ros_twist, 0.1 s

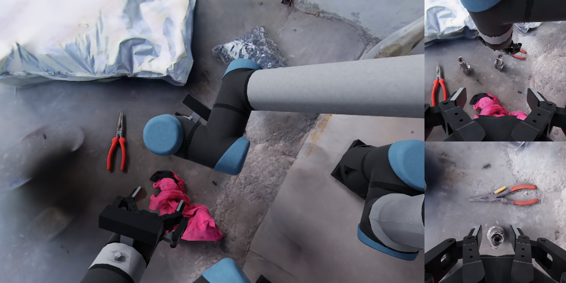R 462 -39 120, -1 -32 -95, -100 1 0, 40. L 407 157 302, 21 -57 -80, -94 -35 1, 85. Camera 334 71 860, 11 -14 -98, -79 -61 0

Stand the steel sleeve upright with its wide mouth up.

right_twist: {linear: {x: 0.004, y: 0.040, z: -0.049}, angular: {x: -0.94, y: 0.01, z: 0.00}}
right_gripper: {position: 0.058}
left_twist: {linear: {x: 0.003, y: 0.080, z: 0.035}, angular: {x: 0.00, y: 0.00, z: 0.00}}
left_gripper: {position: 0.085}
